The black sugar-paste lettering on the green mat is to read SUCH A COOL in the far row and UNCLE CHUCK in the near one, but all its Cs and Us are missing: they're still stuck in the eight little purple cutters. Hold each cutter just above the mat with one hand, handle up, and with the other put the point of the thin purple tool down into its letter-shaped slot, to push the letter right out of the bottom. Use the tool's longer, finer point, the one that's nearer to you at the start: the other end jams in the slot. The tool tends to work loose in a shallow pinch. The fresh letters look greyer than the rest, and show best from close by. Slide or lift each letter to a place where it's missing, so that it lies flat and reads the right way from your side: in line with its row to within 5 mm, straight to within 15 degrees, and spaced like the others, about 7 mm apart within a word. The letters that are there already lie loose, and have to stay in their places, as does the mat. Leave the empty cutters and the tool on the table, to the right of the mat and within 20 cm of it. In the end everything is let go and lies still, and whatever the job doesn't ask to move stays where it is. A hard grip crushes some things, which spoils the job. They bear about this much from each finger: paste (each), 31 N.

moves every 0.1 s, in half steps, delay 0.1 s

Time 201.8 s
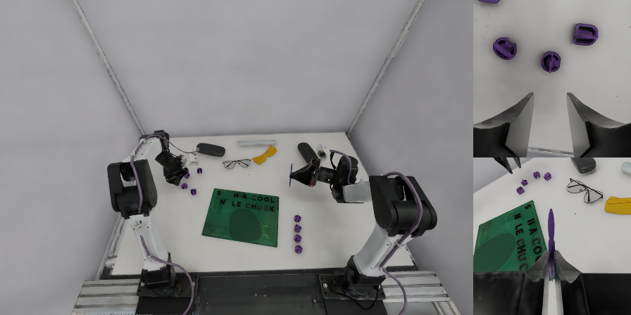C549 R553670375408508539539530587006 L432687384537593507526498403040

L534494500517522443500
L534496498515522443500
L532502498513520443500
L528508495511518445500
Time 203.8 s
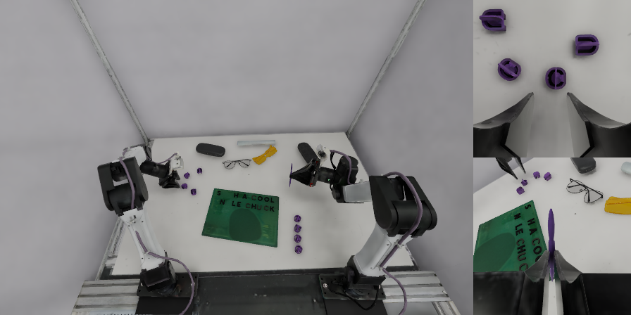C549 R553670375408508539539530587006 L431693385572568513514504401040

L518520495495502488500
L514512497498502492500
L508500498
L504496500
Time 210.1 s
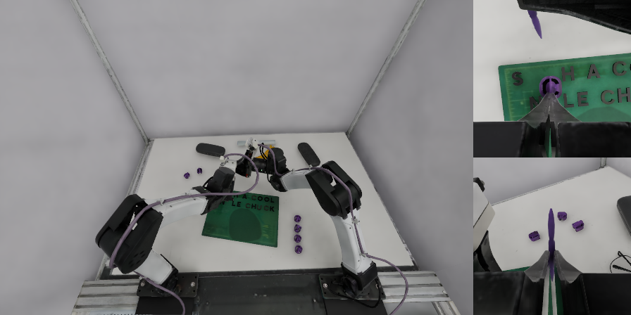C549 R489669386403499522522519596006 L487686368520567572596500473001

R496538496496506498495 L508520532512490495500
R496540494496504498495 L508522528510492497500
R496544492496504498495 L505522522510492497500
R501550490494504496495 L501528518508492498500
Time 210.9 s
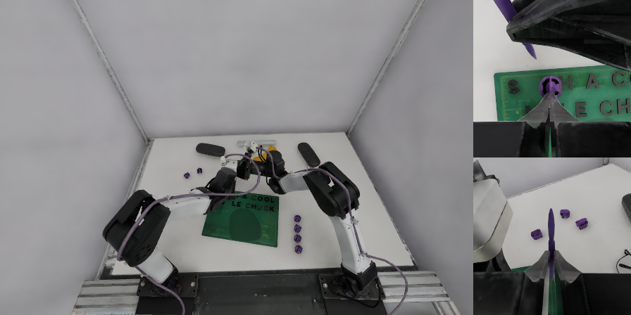C549 R488671384403500522522519596006 L489688370519565574597500475001

R502542494494504496495 L496530508504494500500
R502538496494504496495 L495524510504494500500
R504538498494506498495 L495522510504494500500
R504538498494506498495 L495522510504494500500
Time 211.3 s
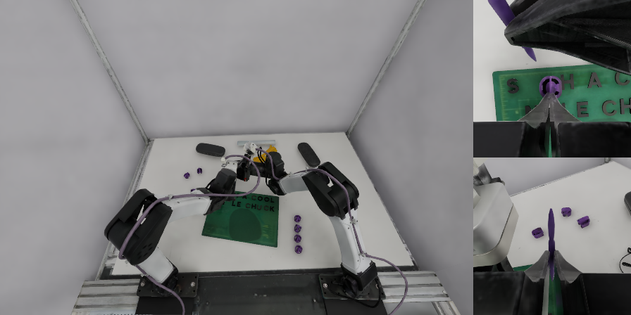C549 R488672383402500522522520596006 L488689370519566573597500475001

R504538498494504498495 L495522510504494500500
R502534498496504496495 L495520510504494500500
R500520498 L497510510506494498500
R500506498 L501496510506496498500
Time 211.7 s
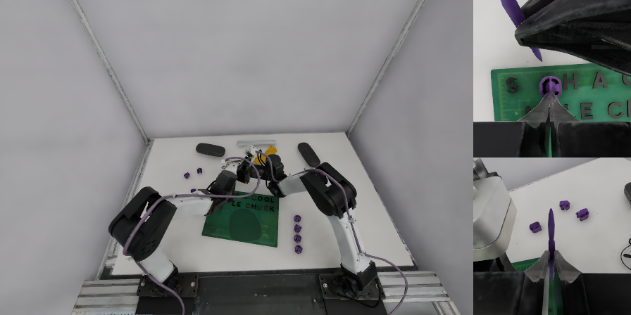C549 R488677383403502524524522595006 L488693370517566573597501477001

R500496500 L503490510506498496500
R500494502 L504492506
R502494502 L502496502
R502494502
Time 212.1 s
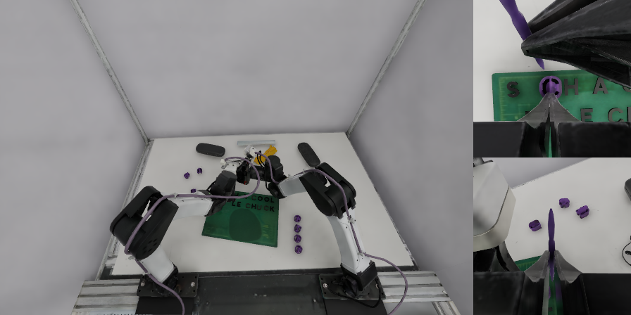C549 R488677383403503524524522594006 L488692371517564575598500478001

R502494500
R500494500
R500494500
R500494500
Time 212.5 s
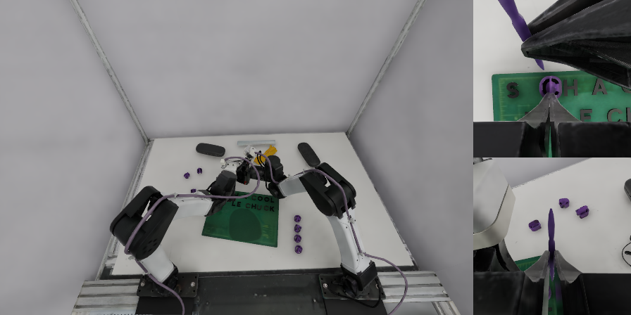C549 R488677383403503524524522594006 L488692371517564575598500478001

R500494500
R500494500
R500496500
R500496500
R500494500
R500496500
R500496500
R500496500
R499500490502500502495 L500510498
R497504482502500504495 L500516498
R497504480 L500518498
R493502480502500504495 L502514500
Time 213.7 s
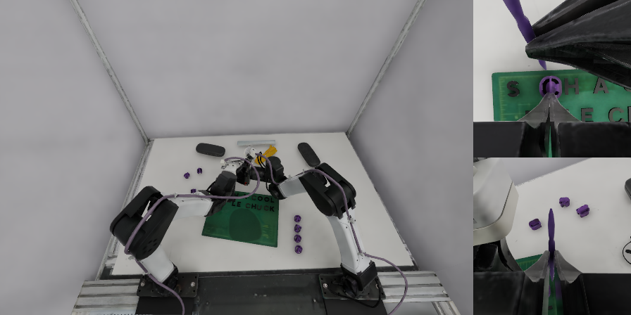C549 R488678382403502524524521595006 L488693371516564575598501478001

R493500484504500506495 L504510504
R495502484504500506495 L506506506
R495504486 L506506506
R497512490 L506506506
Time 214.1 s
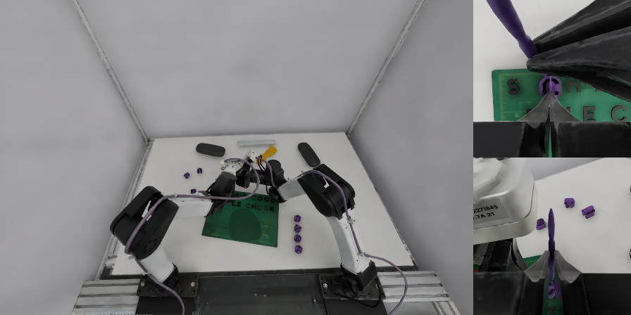C549 R488678379403500523523519596006 L487694370516565575598501478001

R496520494496502502495 L506506506
R498522498494502500495 L506506504
R498524498492502500495 L504502502
R498526498490502497495 L504498502
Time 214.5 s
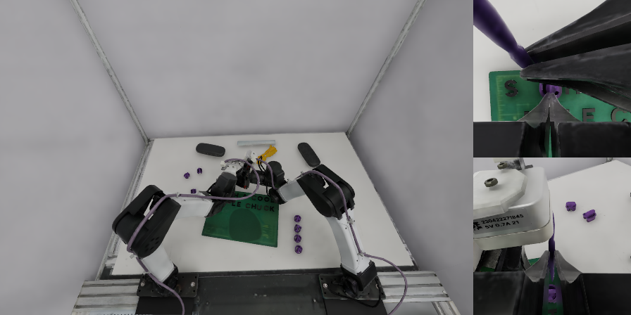C549 R487677378403498523522517596006 L488695371517565575598501478001

R498526498490502497495
R498526498490502497495
R498526498490502497495
R498526498492502498495
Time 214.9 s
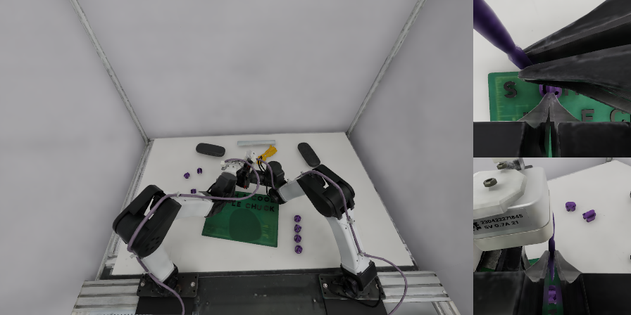C549 R487677378403498523523517596006 L488694371517564575597500478001

R500524498492502498495
R500518498
R502508500
hold
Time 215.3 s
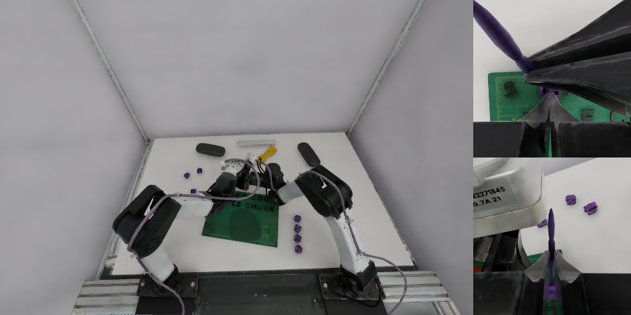C549 R487680378403500525524521595006 L488694371517564575597500478001

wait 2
R500504500
R500510500500500498495
R500512500
R500516500498500498495
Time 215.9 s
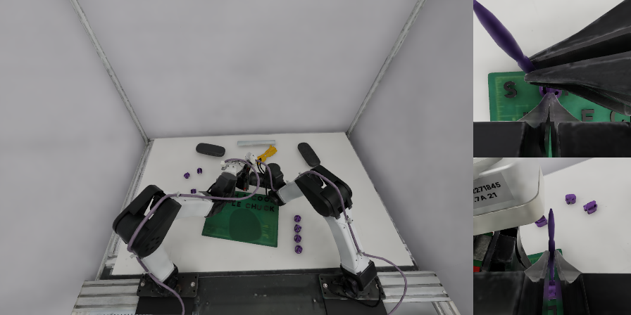C549 R487681378403500525524521595006 L488694371517564575597500478001

R500518498
R500516500
R500516500
R500514500
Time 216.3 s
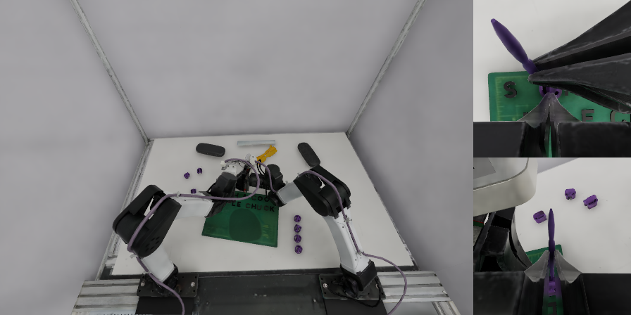C549 R487684378403502525524522594006 L488694371517564575597500478001

R500514500
R500516500
R500518498500498498495
R502522498498498496495
